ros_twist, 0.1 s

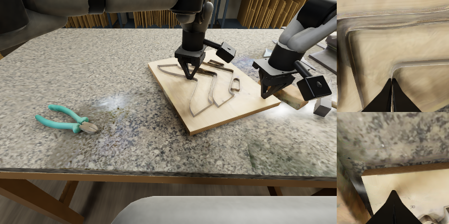R 407 -193 28, 3 0 -100, -26 97 -1, 0. L 496 -2 28, -1 0 -100, -92 39 0, 2. Base. Camera 66 59 312, 70 1 -72, 0 -100 -1

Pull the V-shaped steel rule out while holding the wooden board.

right_twist: {linear: {x: 0.000, y: 0.000, z: 0.000}, angular: {x: 0.00, y: 0.00, z: 0.00}}
right_gripper: {position: 0.000}
left_twist: {linear: {x: -0.002, y: 0.000, z: 0.033}, angular: {x: 0.00, y: 0.00, z: 0.00}}
left_gripper: {position: 0.000}
cmd_vel: {linear: {x: 0.000, y: 0.000}, angular: {z: 0.00}}
